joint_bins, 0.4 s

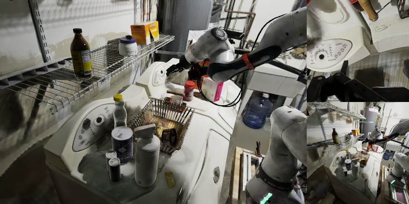R joints 18 -20 -44 -139 -54 163 45, 546 -244 250, 60 -35 -72, 47 88 -4, 87. Camera 278 650 630, 33 -79 -53, -91 -42 6

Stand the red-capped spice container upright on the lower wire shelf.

152 119 72 136 161 118 57 255
